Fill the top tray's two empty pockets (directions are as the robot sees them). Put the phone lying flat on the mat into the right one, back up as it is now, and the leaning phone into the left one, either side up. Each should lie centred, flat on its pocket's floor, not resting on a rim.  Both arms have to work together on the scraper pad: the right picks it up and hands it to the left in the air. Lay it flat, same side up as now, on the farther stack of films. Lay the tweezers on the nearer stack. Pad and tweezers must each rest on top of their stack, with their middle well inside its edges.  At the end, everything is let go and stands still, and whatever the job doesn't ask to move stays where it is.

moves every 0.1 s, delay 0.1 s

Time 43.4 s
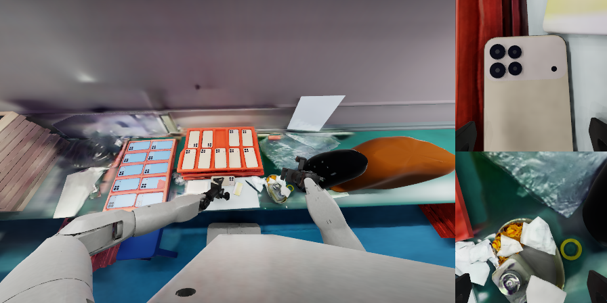C560 R587676311513588546596500472089e601642181 L491721313553555565496578437087e388621239 E500560

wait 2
L500499503
L500499505500499501500
L500499506
L501498506500498501500
L500500505
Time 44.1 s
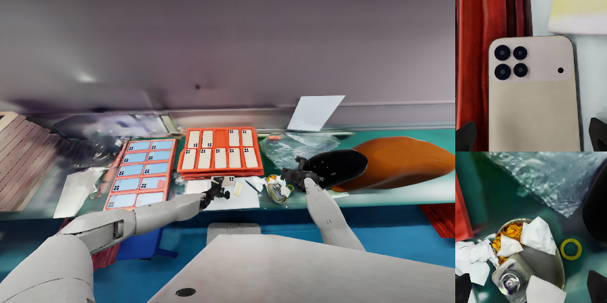C560 R587676311513588546596500472089e601642181 L491721315552555565496578437087e389622239 E500560

L500500504
L500500504
L499501505
L500500505
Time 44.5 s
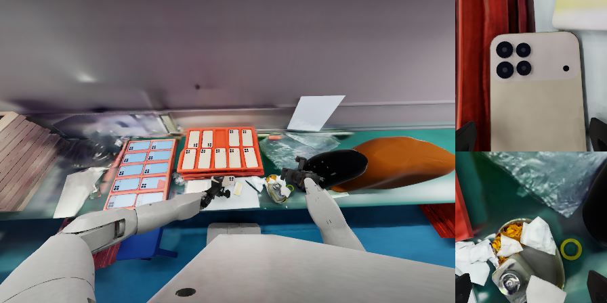C560 R587676311513588546596500472089e601642181 L491721316551555565496578437087e389622240 E500560

L500500504
L501500502
L500500500
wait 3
L500501502
L500502503
L500503504
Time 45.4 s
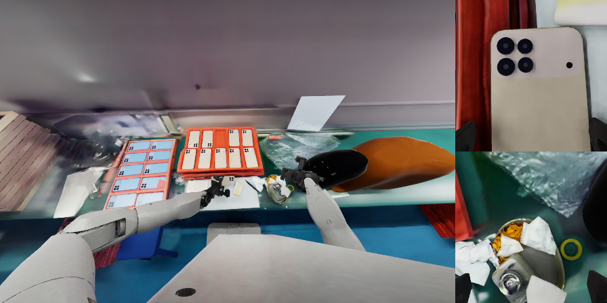C560 R587676311513588546596500472089e601642181 L491721317552555565496578437087e389622240 E500560

L501503504
L501504505500500501493
L500500500500500500500 B500500500
L500500500500500500504
